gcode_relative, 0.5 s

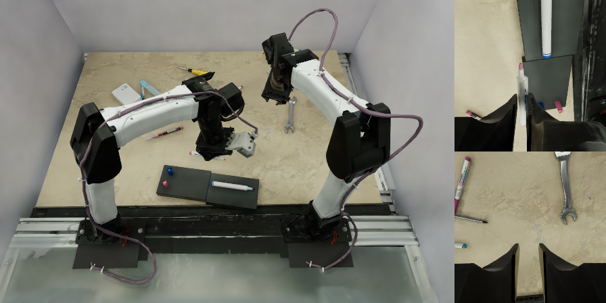R 382 -191 154, 51 -11 -86, -36 -93 -10, 25. L 194 11 120, -16 -18 -97, -96 25 12, 12. Camera -186 -36 830, 49 -1 -87, -1 -100 0

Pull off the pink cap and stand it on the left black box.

T1 G91 G1 X4.9 Y-4.4 Z2.0 A0.0 B-0.5 C-0.5 S25.5
T2 G91 G1 X-30.2 Y-42.1 Z-10.7 A-0.6 B-3.0 C1.6 S0.0
